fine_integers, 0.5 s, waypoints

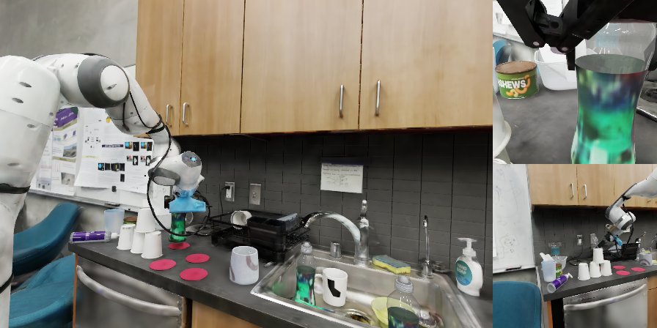R 679 139 285, 50 55 -67, 73 -69 -2, 69. Camera -163 -563 499, 91 41 0, 41 -91 4
67852,13873,28473,-23884,-10200,-10560,6944

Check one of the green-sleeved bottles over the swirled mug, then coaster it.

68007,13645,26887,-24016,-10434,-10728,3028
